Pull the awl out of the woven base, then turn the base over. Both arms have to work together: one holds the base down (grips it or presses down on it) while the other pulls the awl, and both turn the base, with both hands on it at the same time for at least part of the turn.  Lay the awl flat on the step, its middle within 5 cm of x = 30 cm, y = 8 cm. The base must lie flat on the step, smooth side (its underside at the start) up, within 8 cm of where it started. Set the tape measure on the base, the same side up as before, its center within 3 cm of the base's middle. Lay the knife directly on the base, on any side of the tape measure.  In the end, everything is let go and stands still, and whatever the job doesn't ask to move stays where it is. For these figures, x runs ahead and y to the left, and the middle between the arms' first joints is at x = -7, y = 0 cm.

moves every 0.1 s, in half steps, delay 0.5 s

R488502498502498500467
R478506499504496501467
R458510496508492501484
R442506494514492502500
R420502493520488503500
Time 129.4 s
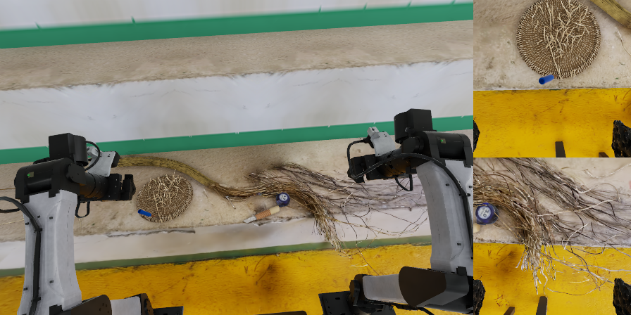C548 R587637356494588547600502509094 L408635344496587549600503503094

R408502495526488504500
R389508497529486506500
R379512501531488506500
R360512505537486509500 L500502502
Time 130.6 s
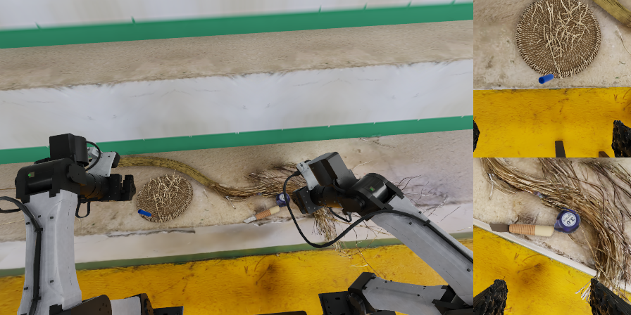C548 R535654347471578556588498548062 L408636344497588547600502502094

R314500512543478524500 L503574577492494501475
R313500508543476524500 L502582585492494501493
R309496505543472524500 L502586587492494501500
R305484505543470526500 L504586587492494501500
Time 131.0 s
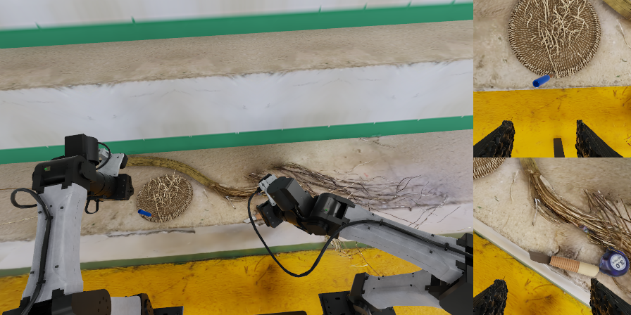C548 R511661346461569561580493560062 L409643349499590543600501501035

R299468506544470530500 L504586587492494501500
R303468511544468532500 L506586588492494503500
R309482509542466530500 L506584588492494503500
R327494512539466528500 L504570587494494503500
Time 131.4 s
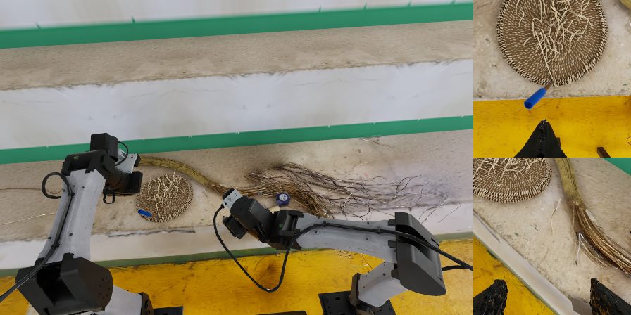C548 R480674345448558562568485571062 L410658361499594534600501501000

R337498507535464525500 L504556587498494502500
R356494504533466523500 L501544579500494502500
R370492502529468522500 L502540569500496502500
R396492504525472520500 L504534555500496502500
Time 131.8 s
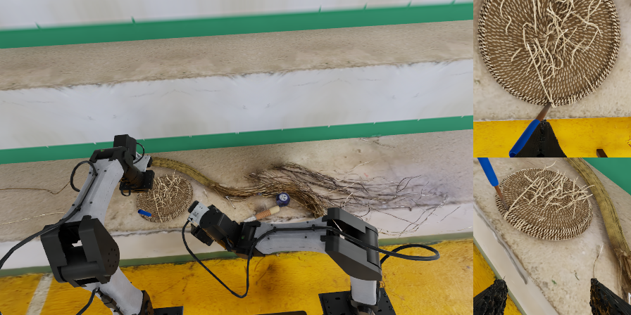C548 R455679345436546562559477578062 L412673371499597526600500502000

R414496506522476519500 L505530547498496502500
R436494507518480517500 L505522537
R449492507514484514500 L503516533
R465482505510488514500 L501508520
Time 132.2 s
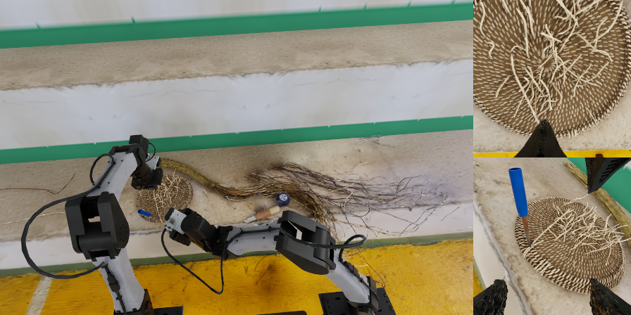C548 R431688349425534557547468582062 L412686383499598520600500503000

R475474507508492513500 L502502516
R483470508506494513500 L502498514
R484472510506496513500 L502496514
R484474510504496513500 L502498514
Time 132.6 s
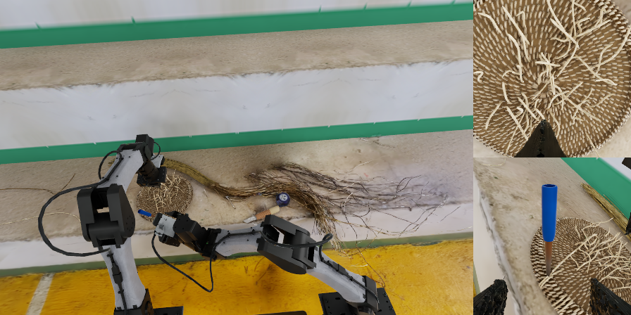C548 R422693349419528551540463584062 L413691388500598518600500504000

R486476510504498513500 L502496514
R489480507503498510500 L501500510
R494488503503498506500 L499502504
R496496499
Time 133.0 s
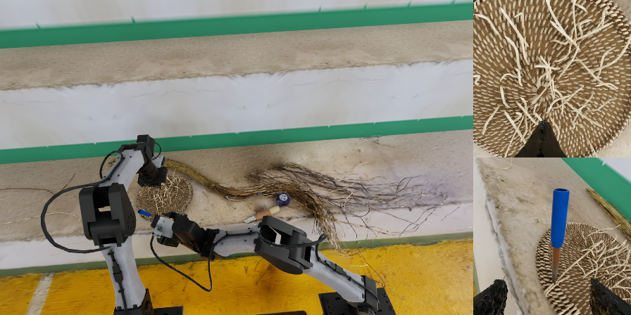C548 R420693348417527549538462584062 L413691388500598518600500504000

hold
hold
hold
hold
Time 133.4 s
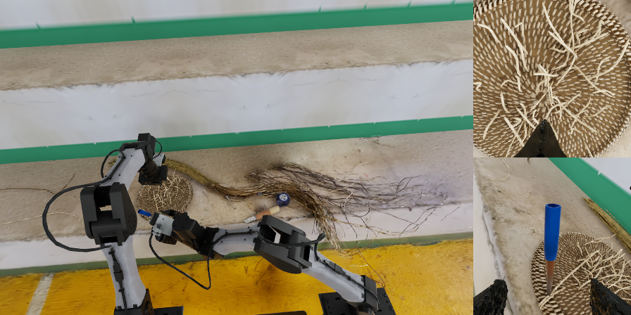C548 R419690350416522549539463584062 L413691390498598519600501505000

hold
R494502503 L496506499496500499500
R487500506498500500500 L492512499
R474500514496502497500 L484528500490500501500
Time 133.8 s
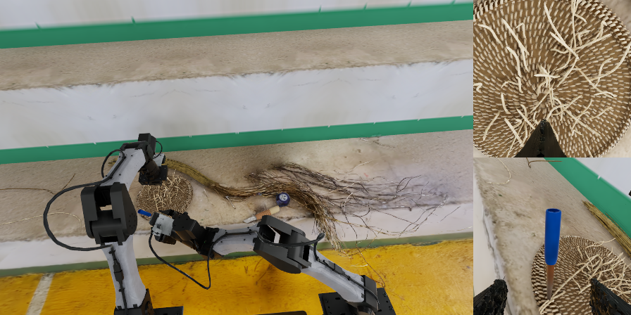C548 R418690350415521549539462584062 L413691390498598519600501505000

R465504519493502495500 L475542494486500500500
R458516524491502491500 L464554495482502499500
R458530528488502488500 L457562492480502499500
R464546525488500484500 L455556488482502499500
R473556520486500482500 L462550485484502498500
R484560512486500482500 L474538482486504498500
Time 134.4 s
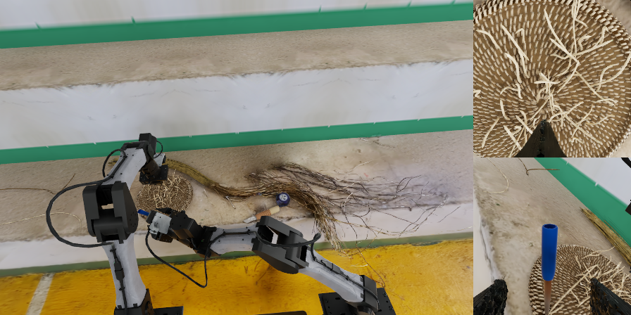C548 R414686351414517549540463584062 L413693392498598519600501505000

R489554507488500484500 L484530486490504499500
R496546501488500484500 L488524486492504499500
R500538500490500486500 L490522486494504499500
R504532499491500489500 L490520486
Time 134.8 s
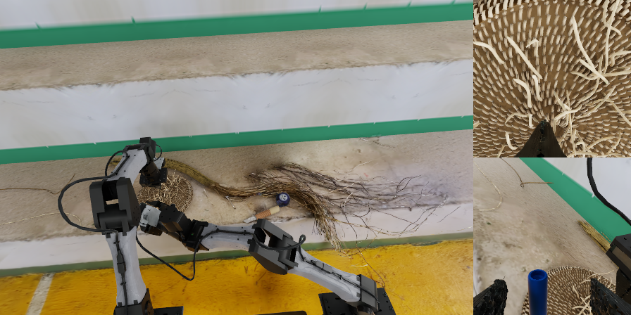C548 R406683356414514549542464583062 L408702393498599512600501506000

R504528499491502491500 L488522486
R506528499491502491500 L490522484494502499500
R504528499491502491500 L490520484494502499500
R504524499493502493500 L488520482494502499500
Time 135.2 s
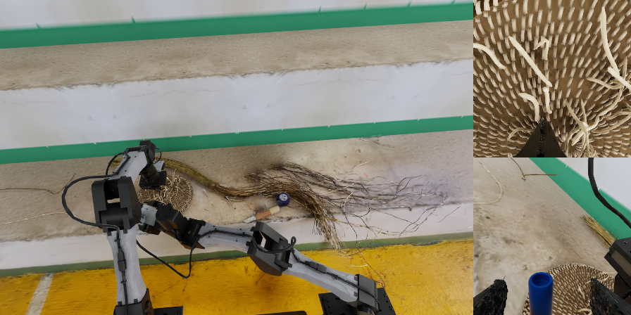C548 R403687358415518549540464584062 L407707393499600509600501505000

R504516499495502495500 L490520482494502499500
R502508500 L490520482494502499500
R502504500 L490516484
L492514487
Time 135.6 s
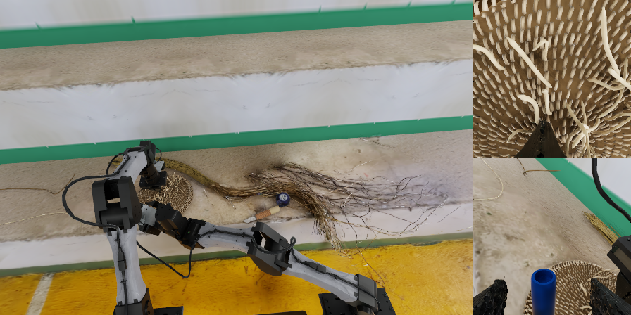C548 R403689357415521549540464585062 L407707393498600509600501505000

L492514487
L492514487
R500498498503498505472 L492516487
R498498498505496507472 L492516487
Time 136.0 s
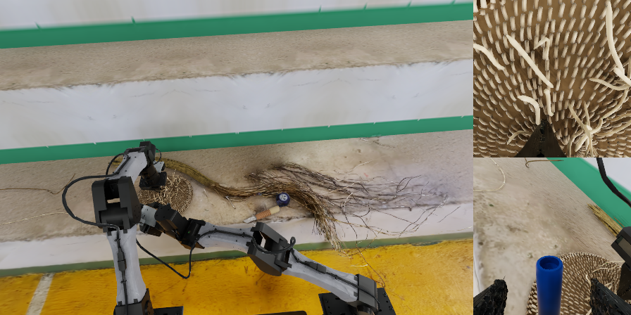C548 R404691357416524548539466585062 L407707393499600509600501504000

R498498498507494511486 L492516487
R498490500510494516500 L492518487
R498484502511492520500 L492518487
R498480502513492522500 L492520487
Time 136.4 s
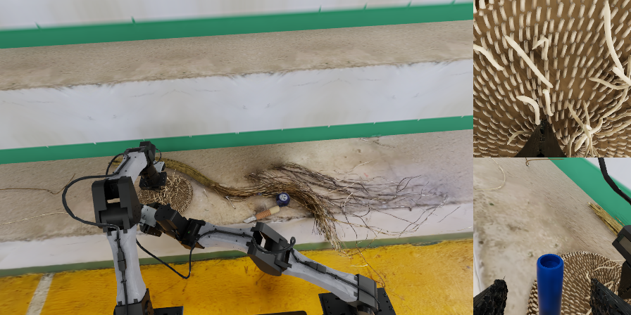C548 R404691357416524548539466585048 L407707393499600509600501503000

R500480502513492522465 L492520487
R500482502513490522465 L492520487
R498490500510492516485 L492520487
R497492495508492513486 L492520487
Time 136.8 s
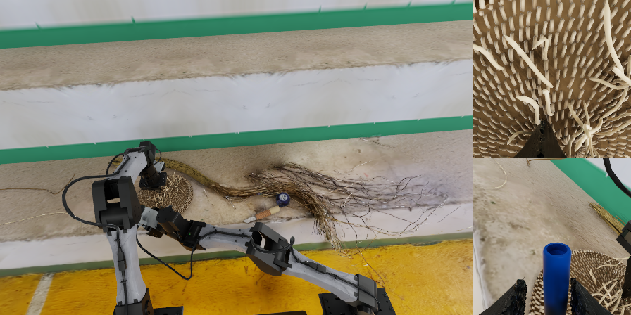C548 R404693357415521547539466586034 L407707393499600509600501503000

R497492495509492511486 L492520485
R497492495509492511490 L492520485
R495486493507492509490 L492520485
R493482493507492509490 L494520485494498499500
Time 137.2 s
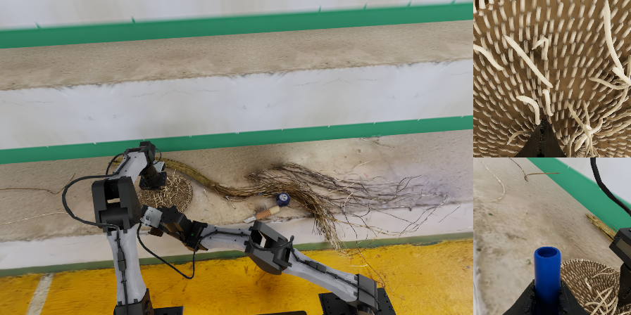C548 R404691358413514547540466585015 L406707393499600509600501503000

R489470490507494509490 L494520485494498499500
R486458488507494509490 L494520485494498499500
R484442486503496510490 L494520485494498499500
R484426484501500510490 L494520485494498499500
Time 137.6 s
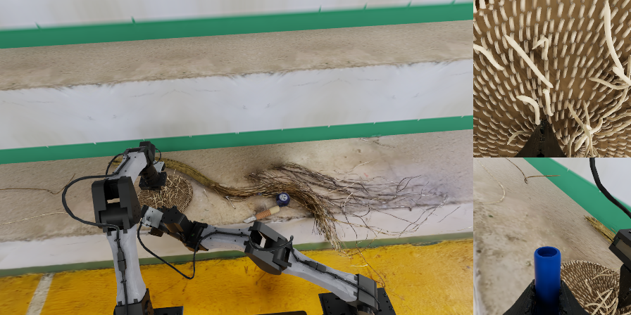C548 R404691358412512546540466585015 L406707393499600509600501503000

R494412483494506513490 L494520485494498499500
R506400489488514516490 L494520485494498499500
R528396490477524519490 L494512485494498499500
R546390490467532520490 L496502487494498499500
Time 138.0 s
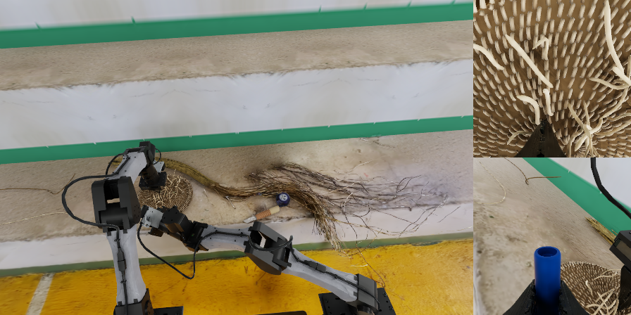C548 R404691358412513546540466585015 L406707393499600509600501503000

R568390489458542522490 L493482489494498499500
R578394491452550528490 L493462493
R590410494448556527490 L494440501498492500500
R600422508446560525490 L499422506500486498500
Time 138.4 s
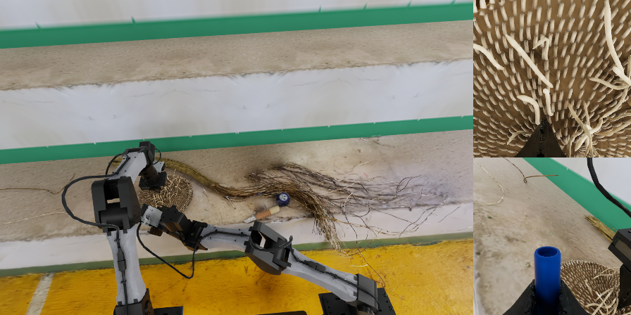C548 R404691359413514548542469585015 L406707393499600509600501503000

R611434518444562524490 L505418511501472494500
R617438518444564522490 L507424509499460492500
R619444519444564522490 L509444511502444486500
R621452519445564520490 L510460512503432480500
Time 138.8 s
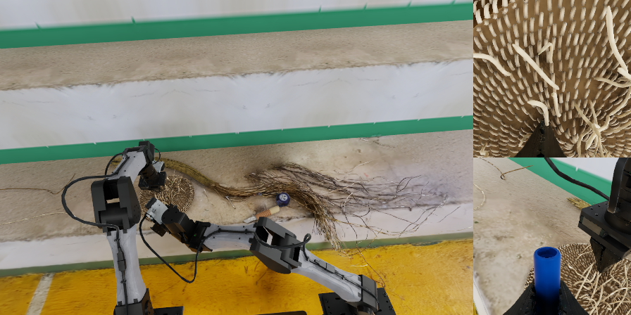C548 R415685358424522561561492579015 L406705393499600509600500503000

R623466519445564518490 L510478518505416477500
R628478522445564517490 L508488531510406473500
R633490531444566512490 L509494538514398470500
R635494531444566512490 L508494546520394471500
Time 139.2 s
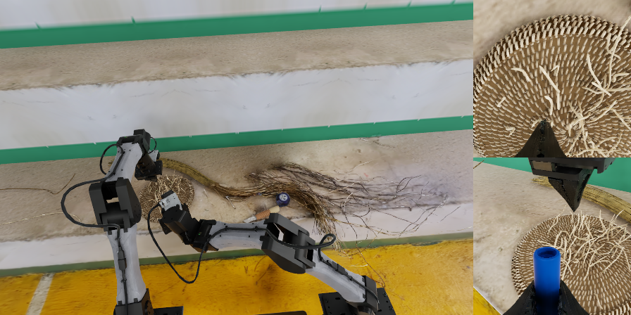C548 R428682360440535572579517558015 L405693399498599515598499517000

R631492529444564512490 L506494555526392471500
R620480523445562515490 L504502557526392471500
R613468518447560519490 L506508555526394471500
R609466513447558519490 L506508557528394474500
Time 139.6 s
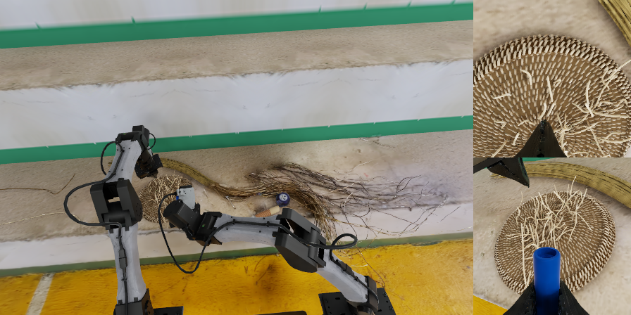C548 R441683362456552573589537527015 L404693401499599516584492554000

R608476509447556517490 L504516557528400476500
R606480505445554515490 L500518557525406479500
R595486501450548511490 L502522557522420485500
R585494496452542507490 L505530553518430486500
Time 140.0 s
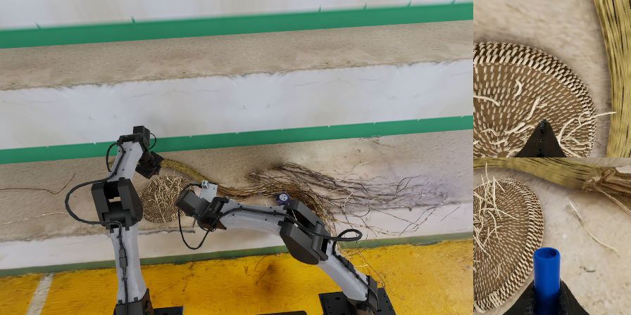C548 R458692369476571566590543487015 L404694407498597525545478586000

R568508489459534502490 L505530551516446490500
R557524486462528497490 L503518553515458494500
R541540484469518490490 L501504553516474498500
R533556480474512484490 L502498547516484500500
